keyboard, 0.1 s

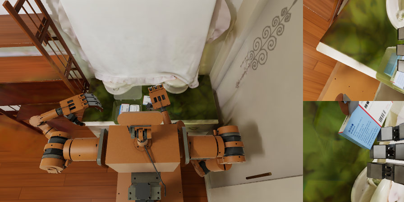R -5 1144 626, -2 100 3, -57 1 -82, 44, tips -131 -48 136, -161 -115 126, -125 -134 126, -94 -152 115. L -479 1119 488, -8 97 -21, 24 23 94, 115, tips -132 40 142, -207 171 112, -182 200 111, -151 224 101. Camera 1270, -1 87 48, 100 2 0

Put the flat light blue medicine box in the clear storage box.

R> a24 r4 s7 i1 q6 x1 L> x1
